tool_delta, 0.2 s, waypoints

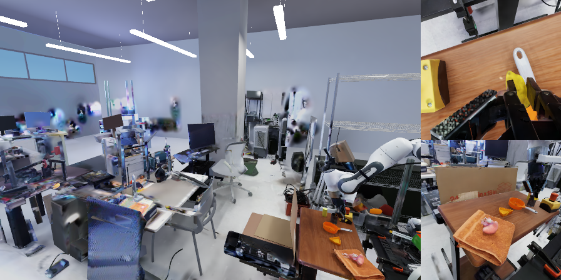R 888 804 1155, 28 94 -19, -67 5 -74, 19. Camera 888, 0 22 98, 100 0 0

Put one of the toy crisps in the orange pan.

R470526479495503524481
